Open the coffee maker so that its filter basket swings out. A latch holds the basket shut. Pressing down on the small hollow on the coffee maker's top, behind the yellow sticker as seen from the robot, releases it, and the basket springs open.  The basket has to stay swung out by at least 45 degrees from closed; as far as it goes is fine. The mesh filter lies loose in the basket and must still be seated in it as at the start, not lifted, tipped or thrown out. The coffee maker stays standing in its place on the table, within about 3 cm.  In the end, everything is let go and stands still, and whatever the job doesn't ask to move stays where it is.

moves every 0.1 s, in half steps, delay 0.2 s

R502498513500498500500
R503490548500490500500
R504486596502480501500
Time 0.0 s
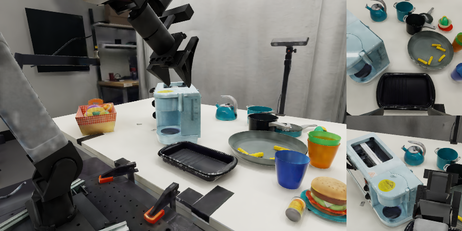C515 R502515391552567552572498430075

R499494650500470503500
R489514681497466503500
R473528693498464506500
R460534683499466504500
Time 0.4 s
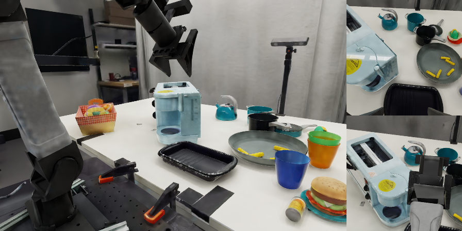C515 R502510411546565560580498440075

R458534655499472504500
R466532606499480504500
R481528555499490504500
R493526520498496506500
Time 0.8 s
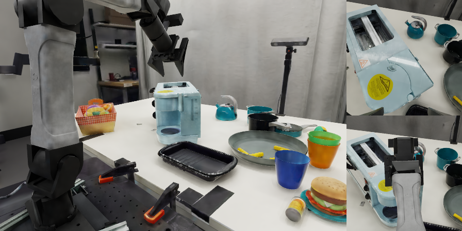C515 R494512439534564568590499456075

R501526508496498505500
R502526507495498506500
R502526507495498506500
R502526507495498506500
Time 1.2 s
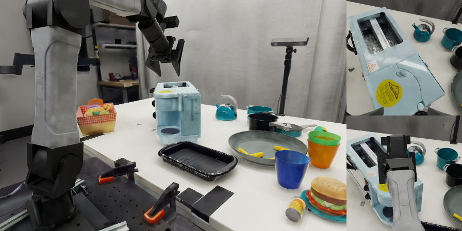C515 R494512440534564569590499457075

R502528504495498506500
R502524501495500503500
R501514498
R501506496
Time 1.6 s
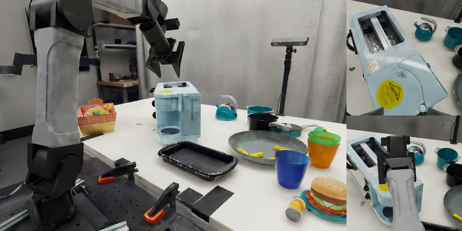C515 R494515441532565569591500458075

R501504496
R501506496
R500504497
R500504497
R500504497
R500504497
R500504497
R500504497
R500504497
R510508525499500502460
R521510552499500502460
R524508558500500500460
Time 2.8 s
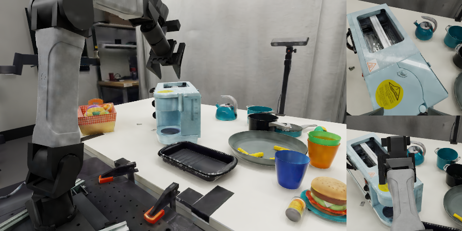C515 R495516443532566568591500458049

R524510563500500500462
R524506563503500500483
R519496554
R514508544
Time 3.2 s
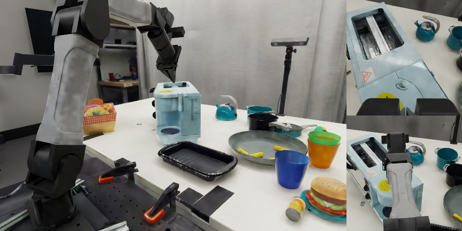C515 R500520454532566568591500458000

R510518540
R510522538
R506528529
R503524521
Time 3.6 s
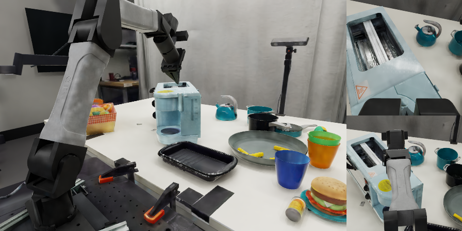C515 R502524458532566568591500458000

R501518520
R500520516
R498520511
R496520510
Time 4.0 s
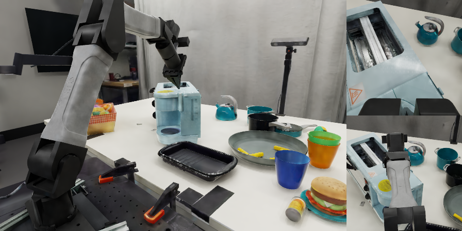C515 R503527460532566568591500458000

R495520509
R496522507
R495524506
R492492501
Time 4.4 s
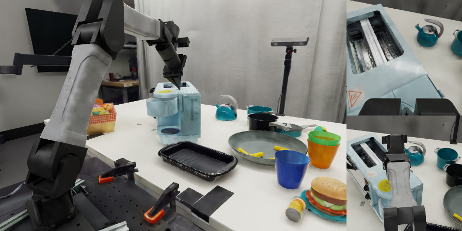C515 R503527461532564569591500458000

R490460496
R480426472496498502540
R470400450499498502540
R453394417496498502540
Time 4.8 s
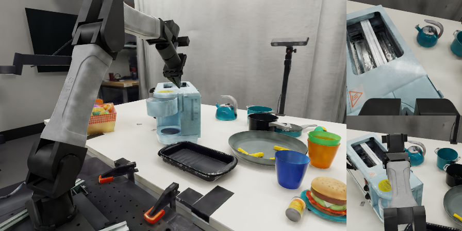C515 R503523460532565569591500458019

R441380391499498502540
R453390411504498498526
R449392406504498498514
R448408402
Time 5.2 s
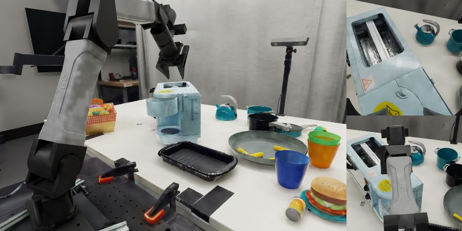C515 R498511449532566568591500458075

R456448419
R469470444
R481484470
R484496481
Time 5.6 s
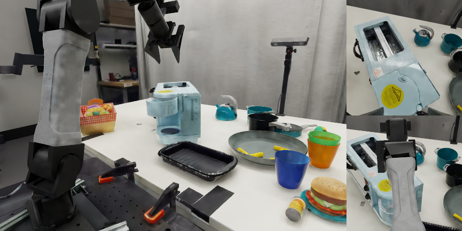C515 R493499439532564569591500458075

R486494483
R488492484
R488488487
R489484491
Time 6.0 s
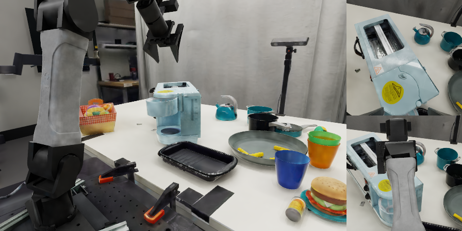C515 R492501438532566568591500458075

R492482493
R496486499
R499494502
R499502504
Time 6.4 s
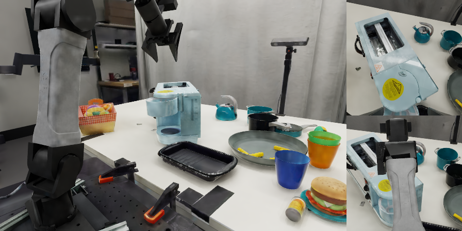C515 R492499437532565569591500458075

R499504504
R499504504
R500504503
R502504504
R502504504
R500504503
R502502504
R502502504
R500502503
R500502503
R503502503
R503502503
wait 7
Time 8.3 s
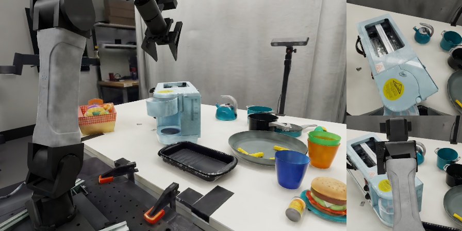C515 R491499437532566569591500458075

done
